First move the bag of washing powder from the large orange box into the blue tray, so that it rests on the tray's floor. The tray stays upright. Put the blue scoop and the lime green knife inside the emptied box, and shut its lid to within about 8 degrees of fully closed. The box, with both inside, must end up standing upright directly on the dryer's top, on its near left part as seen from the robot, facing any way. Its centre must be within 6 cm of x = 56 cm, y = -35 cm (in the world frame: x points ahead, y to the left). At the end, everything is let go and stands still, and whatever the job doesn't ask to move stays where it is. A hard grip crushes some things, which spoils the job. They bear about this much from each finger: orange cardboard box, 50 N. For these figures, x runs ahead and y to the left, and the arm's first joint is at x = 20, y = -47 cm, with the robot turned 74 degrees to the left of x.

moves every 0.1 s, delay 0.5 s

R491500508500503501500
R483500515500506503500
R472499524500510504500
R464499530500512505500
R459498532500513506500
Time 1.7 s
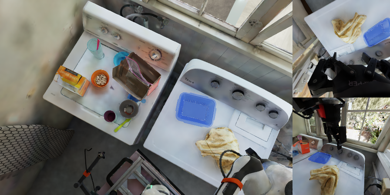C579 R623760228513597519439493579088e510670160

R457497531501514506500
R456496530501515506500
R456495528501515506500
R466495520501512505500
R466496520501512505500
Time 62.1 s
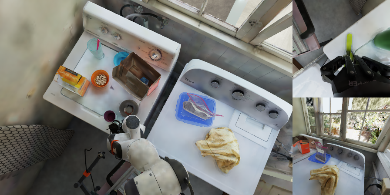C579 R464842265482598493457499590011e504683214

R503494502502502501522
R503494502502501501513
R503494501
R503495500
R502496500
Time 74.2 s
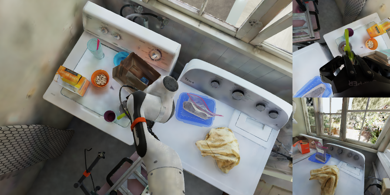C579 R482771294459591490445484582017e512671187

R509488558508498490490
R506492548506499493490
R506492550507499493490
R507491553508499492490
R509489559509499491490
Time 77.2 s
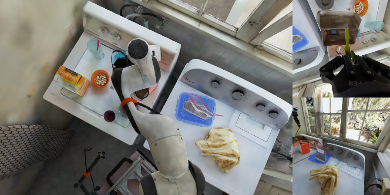C579 R488749351499596529426480564017e517683214

hold
R499497498
R500496496
R501498496
R502499495
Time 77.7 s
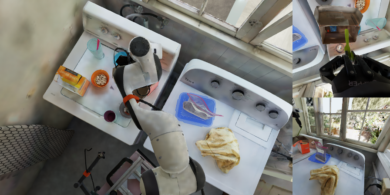C579 R491751354500596529427480565017e517685217

R502499495
R502499495
R502499495
R502500495
R502500496
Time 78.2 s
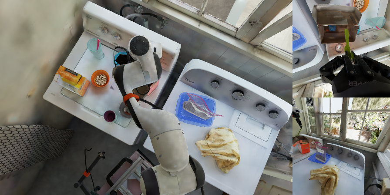C579 R490751356500595530427479565017e517686218

R501501497
R501502497
R500502498
hold
hold
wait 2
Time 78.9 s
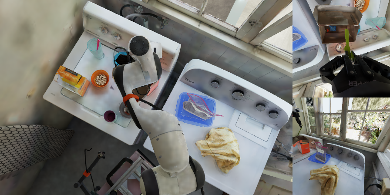C579 R491750355500596530427480565017e517686218

hold
R497511503499500498490
R495522505497500496490
R492535508494500493490
R488546512493500492490
R488540514494500493490
R488541517494500493490
R490542518494500493490
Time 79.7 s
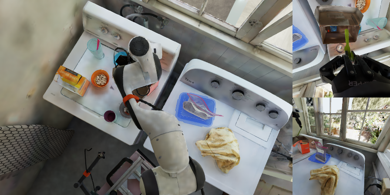C579 R491751354501596529427481565017e517686218

R492534517495500494490
R492538517496500496490
R494542515497501497490
R496535513498501497490
R496539512
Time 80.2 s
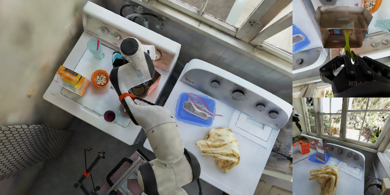C579 R488765354510597522425493566017e515691224

R495542513
R494536513
R495541512
R495545510
R495539508
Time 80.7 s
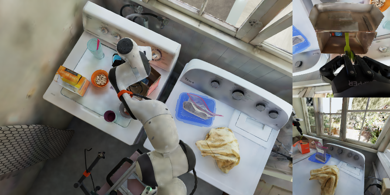C579 R488779355514598516425500567017e513697230

R495539507
R495535507
R495531507
R494523507
R494520507
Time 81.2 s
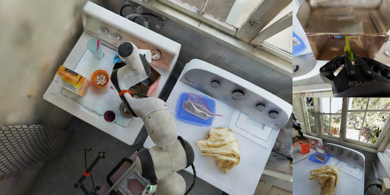C579 R488792356515598515426501567017e513702234

R494518508
R495518507
R495516507
R495516507
R495515507
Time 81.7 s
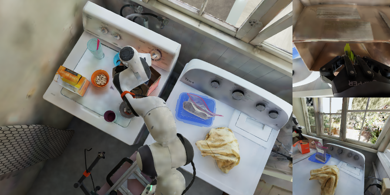C579 R488802356515598515426501567017e513705236

R495516507
R494517507
R494515507
R494512507
R495509507
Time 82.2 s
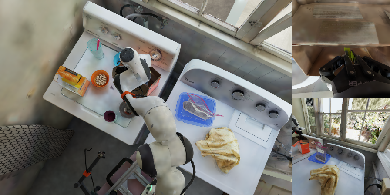C579 R488805356515598515426501567017e513706237

R495507507
R495506506
R496505505501499500516
R498502505501500500516
R500500504500500500516
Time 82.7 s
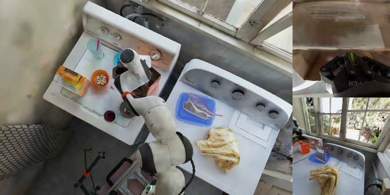C579 R487809357515598515426501567017e513707238

R501499503500500500509
R501499502
hold
hold
R500500498
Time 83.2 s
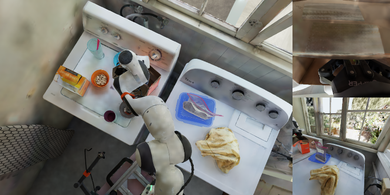C579 R486811358515597517425500566029e512708239

R500500497
R500500498
R501499498
R501499498
R501499498
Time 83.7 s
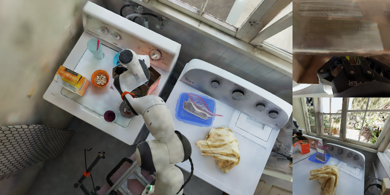C579 R486810359515597517426500567033e512709239

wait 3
R500488497498500502500
R501478495496500504500
R501459491492500508500
R502443487489501511500
R507432481487501514500
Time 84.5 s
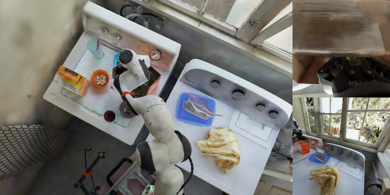C579 R486810358515597517425500566033e512709239

R511427476486500515500
R518443470487500514507
R523461467489500513507
R526477464491500511500
R528489461492500510506
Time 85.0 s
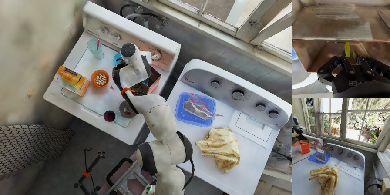C579 R487800356511599509425502566033e514707238

R529495457492500508506
R530497454493501507500
R520498463495501505500
R516506464496501505500
R513513466496501504500
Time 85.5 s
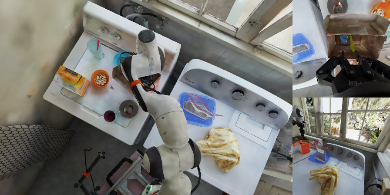C579 R496781348497600495425501566041e520701233

R508514472497501504500
R504518480499501503500
R500519487
R497519491
R496518493502502502500
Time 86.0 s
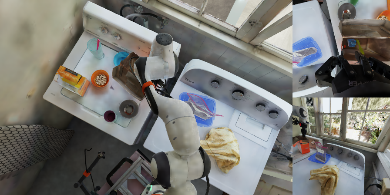C579 R506781337490599487425501566046e526696228

R497512495502502502500
R499510496502502502500
R500509498502502502500
R500510498502502501500
R499511499502502501500e498496496
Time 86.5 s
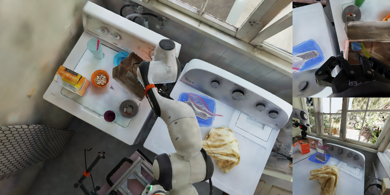C579 R507787332488598483424502565046e528695226

R499512499502502501500
R499511500502502501500
R498509500503502502500
R498506501503502502500
R498504501502502502500
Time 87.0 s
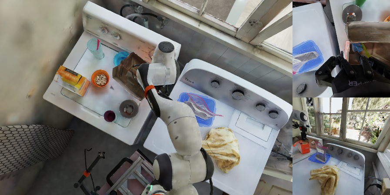C579 R506791330488598483424502565046e528695226

R499503501502502502500
R499503501502502502500
R499502500
hold
R500499498
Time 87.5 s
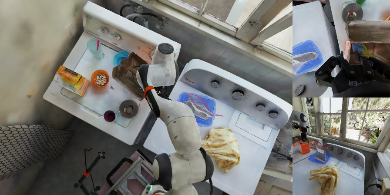C579 R507794330488598483424502565046e528695226

R500497498
R500497498
R500498499
hold
hold
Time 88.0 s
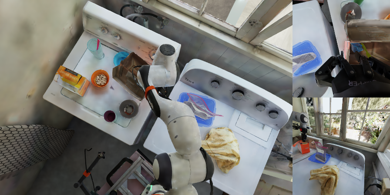C579 R506795331486598485425500566046e528695226

hold
hold
hold
hold
R500501501500500500460
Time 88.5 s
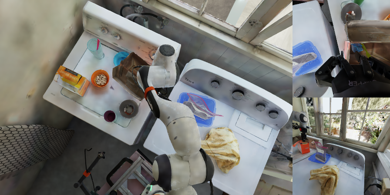C579 R506794330487598485425500566046e528694225

R500501501500500500460
R500501501500500500460
R500501501500500500467
R500501501500500500476
R500501501500500500485
R500501500500500500494
hold
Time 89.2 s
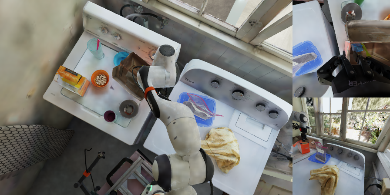C579 R506794330487598485425500566029e528694225

hold
hold
hold
hold
hold
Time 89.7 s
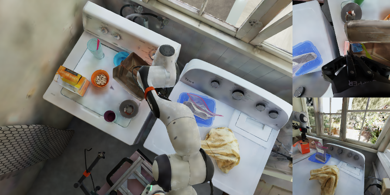C579 R506794330487598485425500566004e528693225

hold
R500489500
R500478500
R501462498
R502447496
R509440483
R515440471
R521453459499498501496
R526468451
R525481448
R524488446
R523490446499498499496
R521489450
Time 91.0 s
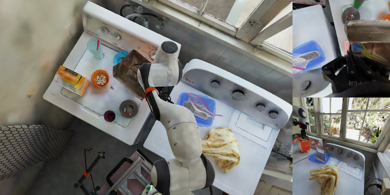C579 R509781329487598486425499566004e527689220

R522489451502498499496
R523488451
R523488452
R524489451502498499496
R524490451
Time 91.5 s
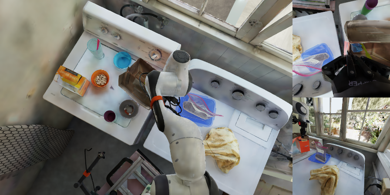C579 R518777315486598484424500565004e526681209

R522491453502498499496
R522492453502498499496
R522492453503498499496
R521493455503498499496
R521493454503498499496
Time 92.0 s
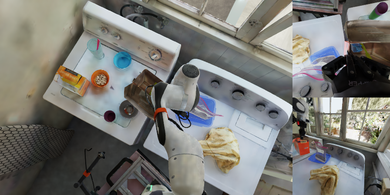C579 R526776299487598483423501564004e522674197

R521494454502498499496
R520494456502498499496
R520496455502498499496
R520496455503498499496
R519497457503498499496
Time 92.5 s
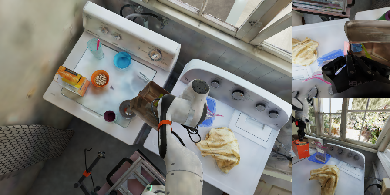C579 R536776282487598482421501561004e515671184

R520497456503497499496
R520497455503497499496
R520497457502497499496
R520501457502497499496
R521504457502497498496
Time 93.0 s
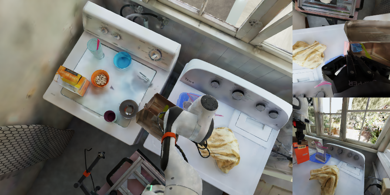C579 R543777268488598482420501560004e510670175

R519504464502497498496
R516513473501498497496
R512518482501498496496
R509519489500498496496
R507518493500498497496
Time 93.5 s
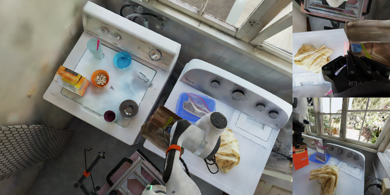C579 R551780251486597483418499557004e505670166

R507515496500498497496
R507513499
R507510500
R507508500
R506506501
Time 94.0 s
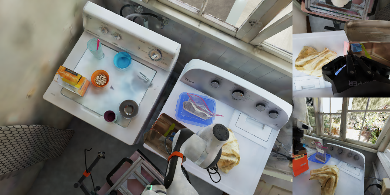C579 R554787243487598484417498556004e503670162

R506504501
R506504501
R506504501
R506503501
R506501501
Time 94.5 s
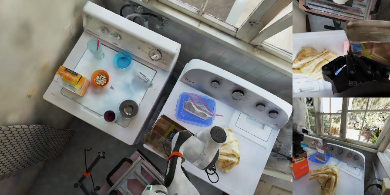C579 R554793242487598485417498556004e504670164

R506500501
R506500501
R506500501
R506500501499499498532
R505500501499499499532
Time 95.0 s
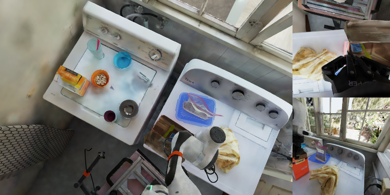C579 R554795242487598485417498556004e505670165

R504499500499500499529
R502499501499500500521
R501498501500500500512
R500497502
R499498501
R499498500
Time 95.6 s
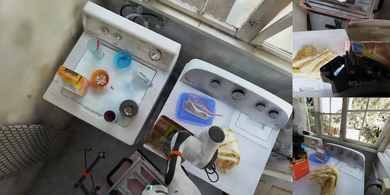C579 R555795242489598484416500555019e505670165

R498499499
R498499499
R498499499
R498499499
R498499499
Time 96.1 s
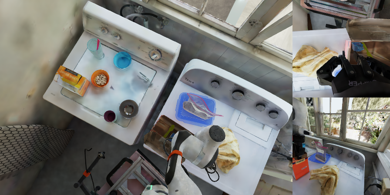C579 R556795242490598484416500555036e505670166

R498499499
R498499499
R498499499
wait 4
R499488501
R499477501
R501466498502501503500
R502459495505501505500
R505470486510502510489
R508484478515502515489
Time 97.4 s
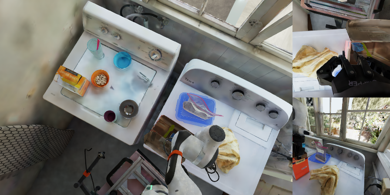C579 R556795242489598483416500555036e505670166

R509498472517503518484
R509507468518503520492
R509511467519503520485
R508511468519503520492
R507512471519504520487
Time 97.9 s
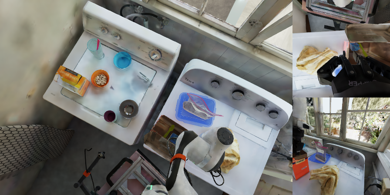C579 R556784240484598488417493556028e502671160

R506514473519504520493
R503522479518504520494
R500530484518503520500
R496540489517503521500
R494547492516503521500
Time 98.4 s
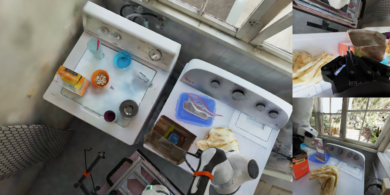C579 R560784229460591510425461553007e504671155

R493551493516503521500
R493554493515503521500
R494554493515503521500
R496555493514502521500
R491549498512502518500
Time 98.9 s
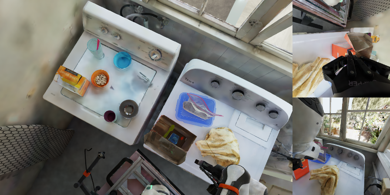C579 R560790223440573533440432541000e514671158

R485544503509501516500
R487532503505501511500
R485520507502500506500
R486510509
R486504511
